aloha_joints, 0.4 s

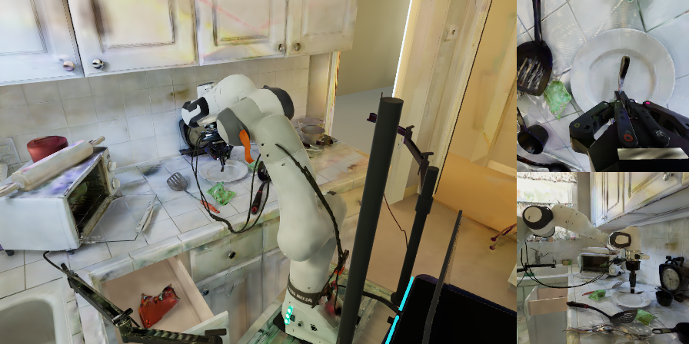R joints 2 31 -32 -88 7 113 17, 608 -297 59, -11 -11 -99, 70 70 -15, 6. Camera -324 661 721, 54 -70 -47, -79 -61 0
[0.032, 0.535, -0.550, -1.537, 0.125, 1.972, 0.302, 0.07]

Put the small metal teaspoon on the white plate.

[0.032, 0.543, -0.545, -1.587, 0.129, 2.024, 0.312, 0.00]
